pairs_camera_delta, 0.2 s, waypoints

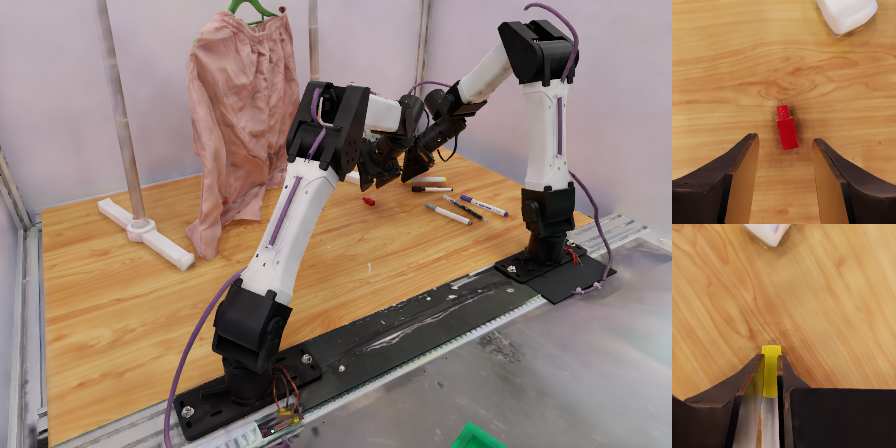R 178 -128 1171, -75 54 39, 4 -55 83, 11. L 81 -97 1066, -31 23 92, 90 -25 36, 36. Camera 532, 0 -85 -52

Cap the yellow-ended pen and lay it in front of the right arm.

R: position x=+3 y=+12 z=-3 rotation rx=-2.1 ry=-0.5 rz=-0.2 grip=-11 | L: position x=+3 y=+2 z=+0 rotation rx=-0.5 ry=-0.7 rz=+1.2 grip=+1
